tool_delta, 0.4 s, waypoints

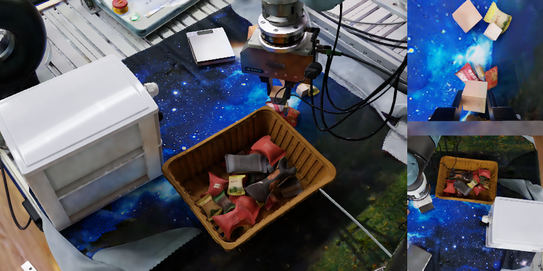R 171 657 626, 14 99 -6, 90 -15 -42, 33. Camera 724, 1 79 61, 100 -1 0

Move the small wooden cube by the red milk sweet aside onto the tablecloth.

R541610527499500500495
